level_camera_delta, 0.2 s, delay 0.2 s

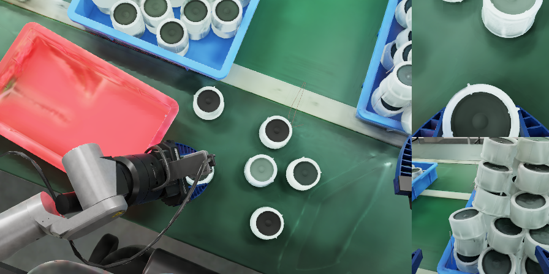R 390 810 114, 7 29 95, 99 5 -9, 102. L -18 1006 96, 58 80 17, 28 0 -96, 62. Camera 1047, 0 99 16, 100 0 0

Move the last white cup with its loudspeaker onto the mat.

L499507499499500500484
